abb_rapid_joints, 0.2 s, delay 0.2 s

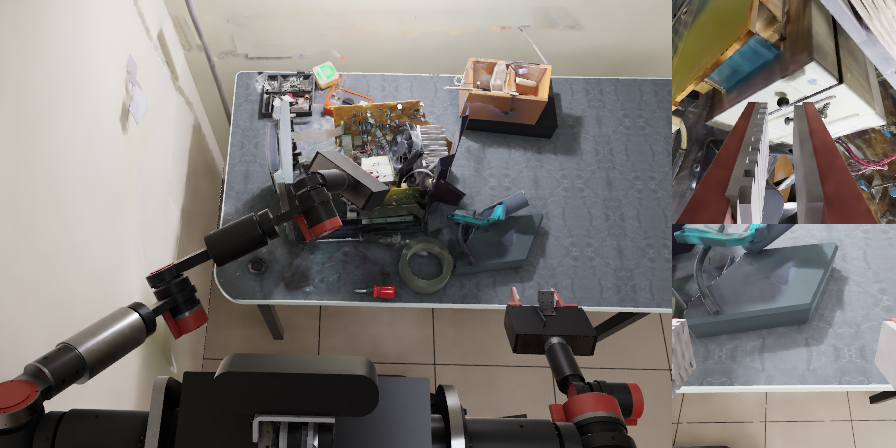R joints 66 -70 -70 -135 27 64 1, 308 -415 201, 76 -2 -65, -1 -100 2, 70. L joints -134 -115 151 -57 -12 64 150, 554 -94 219, 46 -41 -79, 63 78 -4, 9. Camera -39 -47 1383, 38 2 -92, 2 -100 -1
T_ROB_R: MoveAbsJ [65.8,-69.6,-69.7,-134.8,26.5,64.4,1.2], vmax, fine, tool0;
T_ROB_R: g_MoveTo 70.0;
T_ROB_L: MoveAbsJ [-133.8,-115.0,151.2,-57.1,-11.8,64.0,150.2], vmax, fine, tool0;
T_ROB_L: g_MoveTo 9.0;

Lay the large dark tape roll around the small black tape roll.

T_ROB_L: MoveAbsJ [-131.8,-113.9,152.3,-70.9,-9.8,75.6,147.0], vmax, fine, tool0;
T_ROB_L: g_MoveTo 52.2;
